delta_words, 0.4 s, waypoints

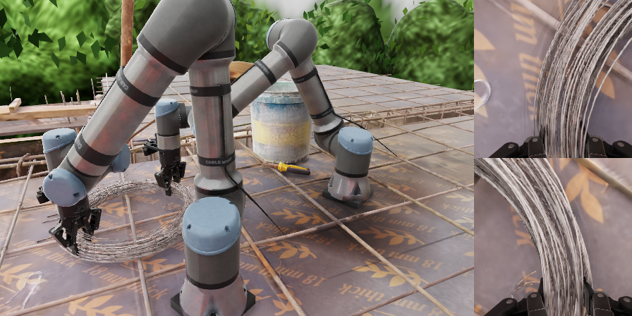R -230 564 1057, -1 100 0, 51 0 86, 43. L -416 565 736, 0 100 0, 51 0 86, 38. Camera 600, 0 38 92, 100 0 0

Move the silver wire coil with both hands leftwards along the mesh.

R right 1 down 6 near 3 tipaway 0 close 41 L down 4 near 1 tipaway 0 close 38
